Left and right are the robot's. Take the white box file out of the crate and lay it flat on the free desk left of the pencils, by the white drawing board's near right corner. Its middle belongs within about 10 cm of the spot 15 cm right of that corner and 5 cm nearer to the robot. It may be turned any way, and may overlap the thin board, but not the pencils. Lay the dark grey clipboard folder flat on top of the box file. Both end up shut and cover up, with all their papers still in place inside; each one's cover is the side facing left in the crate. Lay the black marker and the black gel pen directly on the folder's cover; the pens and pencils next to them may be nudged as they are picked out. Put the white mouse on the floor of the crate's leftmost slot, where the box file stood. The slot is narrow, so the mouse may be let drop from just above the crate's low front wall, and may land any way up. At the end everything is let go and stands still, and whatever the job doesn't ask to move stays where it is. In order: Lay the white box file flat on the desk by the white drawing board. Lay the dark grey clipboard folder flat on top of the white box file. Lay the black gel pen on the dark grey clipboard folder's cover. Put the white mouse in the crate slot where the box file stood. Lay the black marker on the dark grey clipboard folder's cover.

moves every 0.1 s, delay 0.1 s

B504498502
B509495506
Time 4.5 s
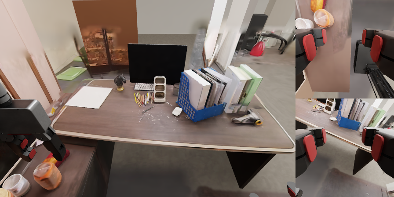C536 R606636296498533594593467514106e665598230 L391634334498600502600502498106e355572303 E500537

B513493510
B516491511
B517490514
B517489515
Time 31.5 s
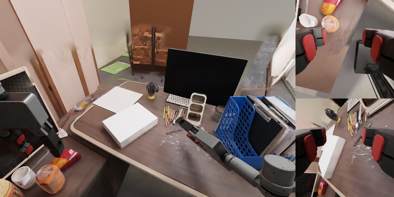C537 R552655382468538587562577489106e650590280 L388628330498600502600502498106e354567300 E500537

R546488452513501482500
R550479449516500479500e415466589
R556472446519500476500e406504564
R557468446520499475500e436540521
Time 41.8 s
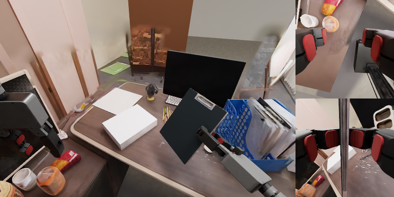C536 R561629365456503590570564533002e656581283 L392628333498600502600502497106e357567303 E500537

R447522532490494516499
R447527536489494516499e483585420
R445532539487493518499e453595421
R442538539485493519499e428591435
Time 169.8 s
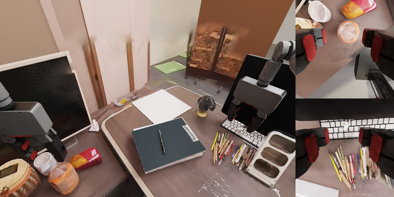C536 R636652393511599510559502419100e615548313 L391636334498600502600502497106e357575303 E500537

R505509502 L500506500
L500507500
Re501502499 L500508499e499507498
Re502504499 L500510499e500510499
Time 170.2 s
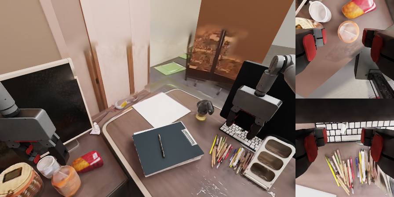C537 R639668390511599510559501420106e615558311 L391647331498600502600502498106e356583298 E500537

Re502504499 L500509500
Re502505499 L500506500
Re502505499 L500503500
Re502504499
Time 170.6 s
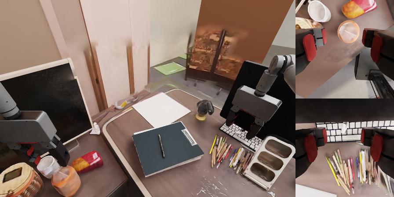C537 R639668390511599510560502420106e615558311 L391649331498600502600502498106e356585297 E500537

Re502504499
Re502504499
Re502504499
Re502504499
Re502504499
Re502504499
R501502501500500500500
R502505503
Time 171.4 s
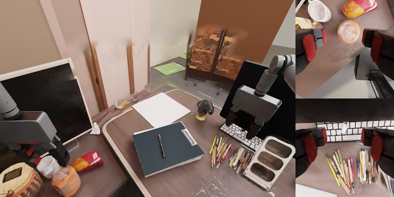C537 R639668391510599510560502420106e615558311 L391649331498600502600502498106e356585297 E500537

R503505503
R503505502
R502505502
R502505502
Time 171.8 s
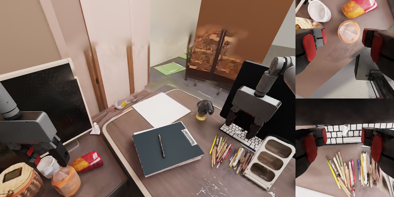C537 R640669392511599511560503420106e615559312 L391649331498600502600502498106e356586297 E500537

R502504501
R502504501
R501504501
R500505501
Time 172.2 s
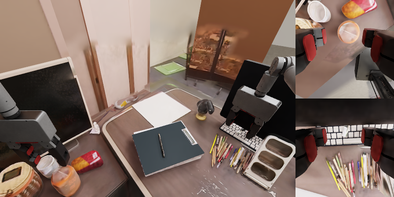C537 R640670392511599512560503420106e614559312 L391648331498600502600502497106e356585297 E500537

R500504501
R501504501
R501503501
R501503500
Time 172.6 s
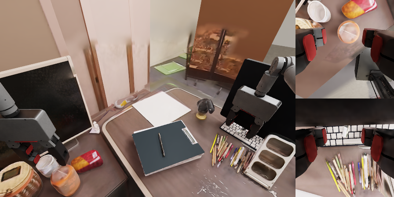C537 R639670394511599512560503420106e613559313 L390647330498600502600502498106e356585297 E500537

R500503501
R501503501
R500503501
R501503501
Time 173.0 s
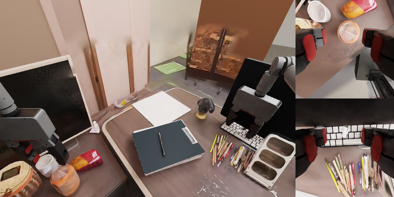C537 R639670394511599512560503420106e613559313 L390646330498600502600502498106e356584297 E500537

R500503501
R501503501
R500503500
R501503500
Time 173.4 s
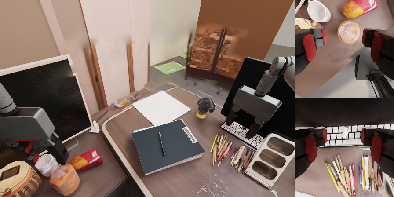C537 R639670394511599512560503420106e612558313 L390645330498600502600502498106e356583297 E500537

R500502501
hold
hold
hold
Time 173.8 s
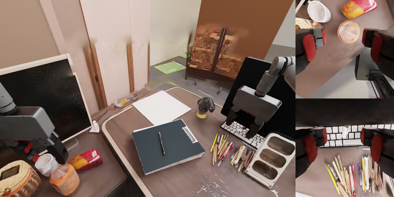C537 R642673394511599512559503420106e614561314 L392648333498600502600502497106e358586301 E500537

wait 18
R501501500500500500485
R501502500500500500485
R500503500500500500485
R500503500500500500485
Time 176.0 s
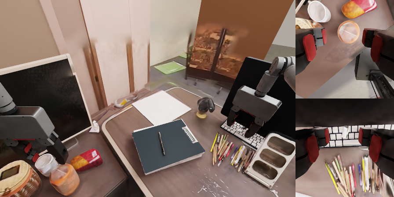C537 R642673394511599512559503420084e614561314 L392647333498600502600502497106e358586301 E500537

R501502500500500500485
R501502500500500500485
R500503500
R500502500500500500485
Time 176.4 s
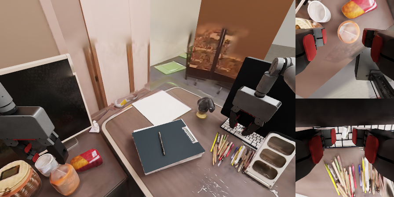C537 R643674394511599512559503420045e614561314 L392647333498600502600502497106e358586301 E500537

R500502500500500500491
R500503500
R500503500500500500485
R501502500500500500489
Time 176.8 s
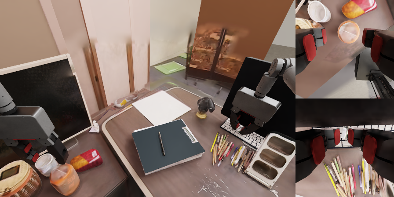C537 R643675394511599512559503420020e614562314 L392647333498600502600502497106e358586301 E500537

R501501500500500500493
R500501500
hold
hold
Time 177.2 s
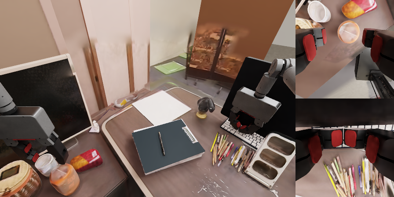C537 R643675394511599512559503420002e614562314 L392647333498600502600502497106e358586301 E500537

hold
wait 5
R500499501500500500540
R501499501500500500540
R500500500500500500540
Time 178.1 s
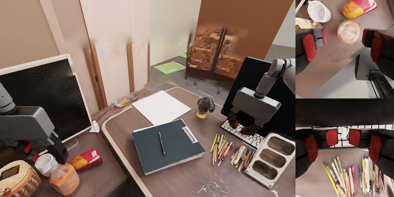C537 R643675394511599512559503420025e614562314 L392647333498600502600502497106e358586301 E500537

R500501500500500500515
R500501500500500500521
hold
R500502500
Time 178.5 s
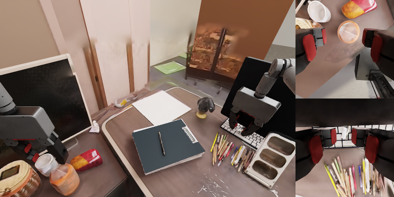C537 R643675394511599512559503420057e614562314 L392647333498600502600502497106e358586301 E500537

R500503500500500500489
R500503500500500500492
R500504500500500500515
R500504500500500500486
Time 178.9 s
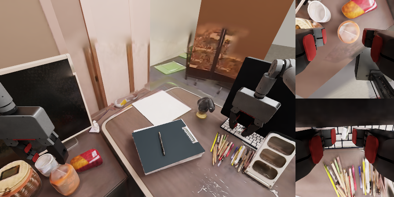C537 R643676394511599512559503420051e614562314 L392647333498600502600502497106e358586301 E500537

R500503500500500500494
R500504500500500500519
R500503500
R500504500500500500506
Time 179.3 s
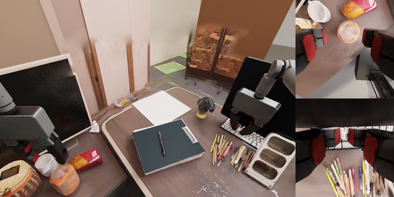C537 R643676395511599512560503420035e614563314 L392647333498600502600502497106e358586301 E500537

R500504500500500500493
R500503499499500500515
R500502499
R500503500
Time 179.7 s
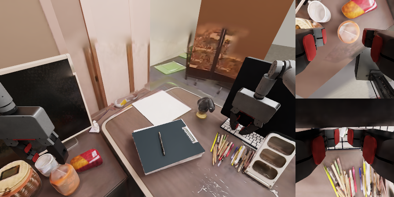C537 R643676395511599513560503420033e614563314 L392647333498600502600502497106e358586301 E500537

R500503500500500500493
R500503500500501500493
R496505498499500500492
R498502500500500500485
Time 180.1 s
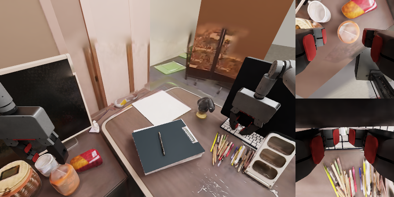C537 R643677395511599512560504420017e614563314 L393647333498600502600502497106e358586301 E500537

R499502499500500500496
hold
R500500500
hold
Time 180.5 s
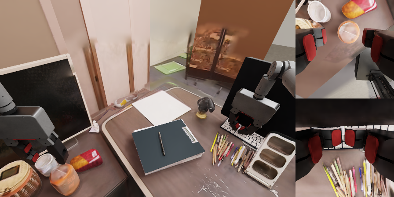C537 R643677395511599512559503420002e614563314 L392647333498600502600502497106e358586301 E500537

hold
hold
hold
hold
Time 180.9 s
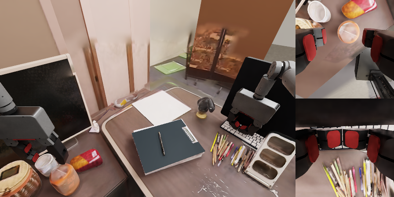C537 R643677394511599512559503420002e614563314 L392647333498600502600502497106e358586301 E500537

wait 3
R502502500
R504503500
R505505500
R503505501
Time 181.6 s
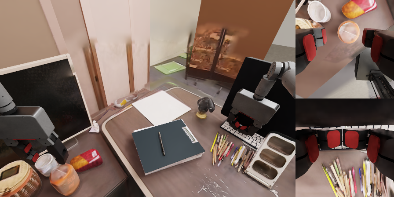C537 R643678394511599512560503420002e614564314 L392647333498600502600502497106e358586301 E500537

R502505500
R501505501
R501505501
R500504501
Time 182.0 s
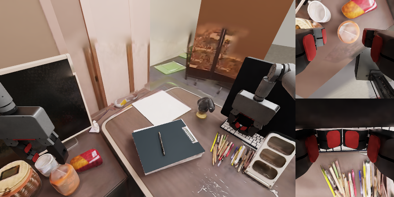C537 R644680395511599513560504420001e615565314 L392647333498600502600502497106e358586301 E500537

R500503500
hold
hold
R499501499
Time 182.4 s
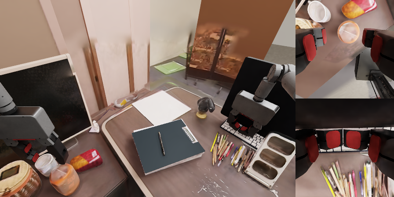C537 R644680395511599513560504420000e615565314 L392647333498600502600502497106e358586301 E500537

R498501498
R498501498
R497501498
R498501498
R498501498
R497501498
R498500498
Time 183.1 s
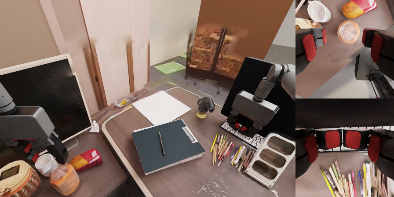C537 R644680394511599512560503420000e615565314 L392647333498600502600502497106e358586301 E500537

R498500498
R498501498
R498500498e493501500
R498499498e483514501 Le497494493
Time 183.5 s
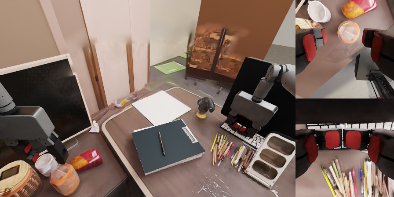C537 R642681394511599512560503420000e616563313 L393648333498600502600502497106e358585301 E500537

R496502497e469534502 Le498494495
R494503498e463534503
R503508486498503500500e475513502
R504507489 L500504500
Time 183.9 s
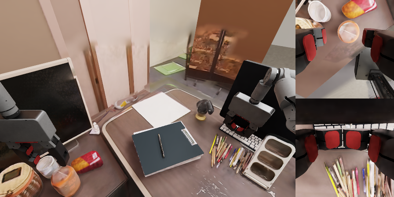C537 R640681393511598514560504420000e608573312 L391648331498600502600502498106e357585297 E500537

L500504500
L500503500
hold
hold
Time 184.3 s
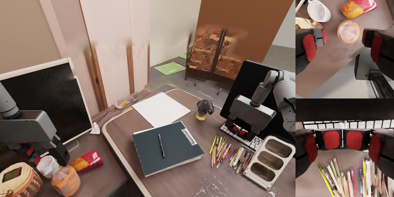C537 R641683391512599512560502420000e606574312 L391648331498600502600502498106e357585297 E500537

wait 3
R496500498
R493500496
R491500494
R491501493
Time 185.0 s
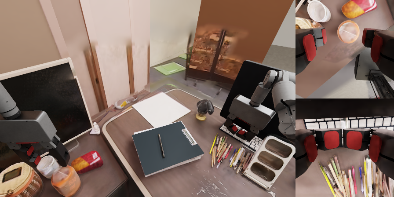C537 R639682390512599512559503420000e604577311 L391648331498600502600502498106e357585297 E500537

R492500494
R492501494
R493496495
R495490495
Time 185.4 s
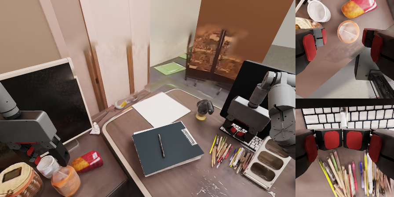C537 R636682388512599512559503420000e599582310 L391648331498600502600502498106e357585297 E500537

R497487497501500499514
R498486498502500497512
R497486498503500496510
R496489497504500494524
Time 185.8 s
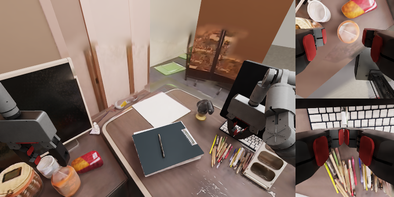C537 R634676387514598514559503420011e594585309 L391648331498600502600502498106e357585297 E500537

R496493497506500492528
R494494496506499491520
R495494496506499491533e482531478
R496495497506500491514e488531477
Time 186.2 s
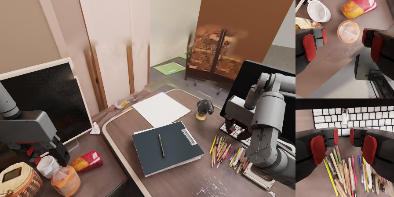C537 R633672386526594523560503420050e583596302 L391648331498600502600502498106e357585297 E500537

R497497497506500491513
R497498498507500491512
R498498498507500491521
R499499498506500491505e501525475
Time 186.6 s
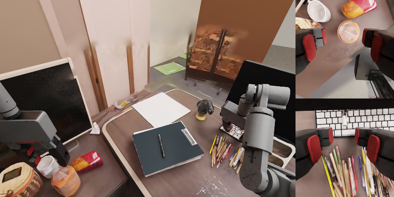C537 R632671385538587531560502420066e577608292 L391648331498600502600502498106e357585297 E500537

R499499499506501491515e508525477
R500499499507500491500
R500500498507500491510
R500500499506501491512
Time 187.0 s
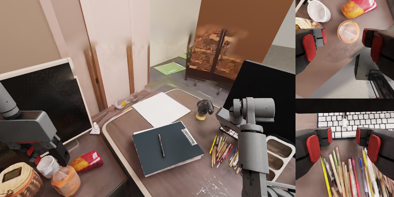C537 R632670385549578539560502420079e578618282 L391648331498600502600502498106e357585297 E500537

R499500499506500491505e510516480
R500498500507500490508e515517480
R502499499507500490500
R500499499506500490506
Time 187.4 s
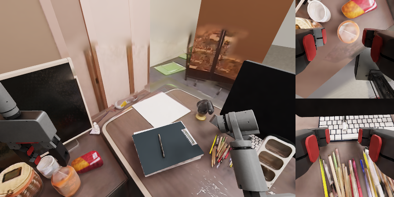C537 R631670385559566546560502420084e579624273 L391648331498600502600502498106e357585297 E500537

R500499499506500490515
R501499500507500491500e509508486
R500499500507500491510e510507489
R501498499507500490510
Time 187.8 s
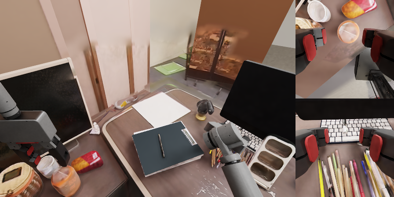C537 R631670384568553551560502420097e581628266 L391648331498600502600502498106e357585297 E500537

R499498499507500490506
R499499500506500490505
R500498500506500491505
R500498500504500495500e504499501
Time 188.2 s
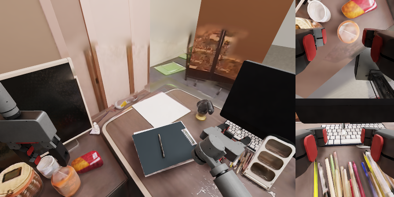C537 R631670384575538555559501419106e581629262 L391648331498600502600502498106e357585297 E500537

Re504499503
hold
hold
hold
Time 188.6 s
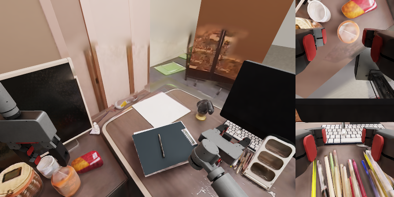C537 R631671383575535556560500420106e582629262 L391648331498600502600502498106e357585297 E500537

hold
R504500504
R509502507
R509503508500499500500
R509503507
R509502507
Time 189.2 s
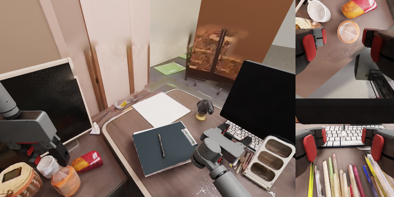C537 R634671386575534556560500420106e584629263 L391648331498600502600502498106e357585297 E500537

R509502507500499500500
R506501505e509500502
R505502504
R506502505
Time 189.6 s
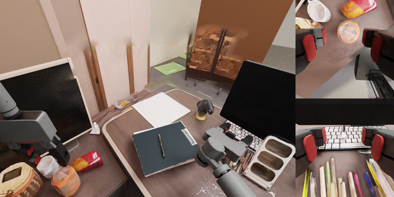C537 R637672388575534557561500420106e587630264 L391648331498600502600502498106e357585297 E500537

R506501505
R506501504
R503501503500499500500
R503501503
